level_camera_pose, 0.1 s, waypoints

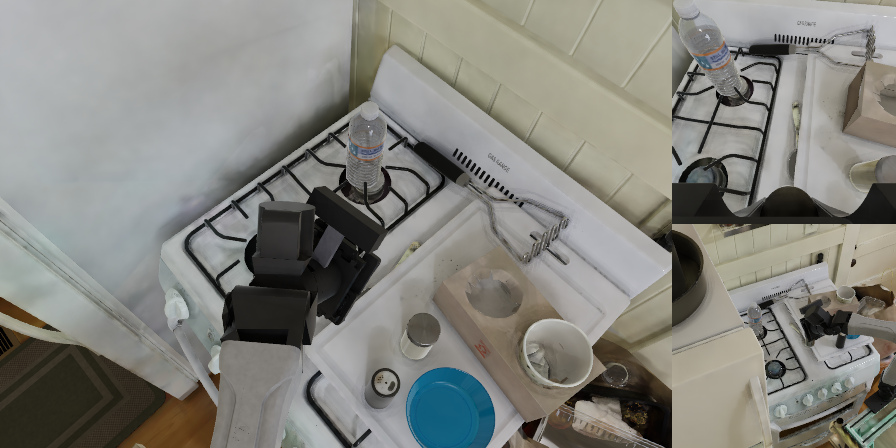R 5 643 247, 46 71 54, 77 -1 -64, 40. Camera 815, 0 88 47, 100 -1 0
R501661312546571554577499436040

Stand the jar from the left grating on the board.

R506660301554570547566498425000
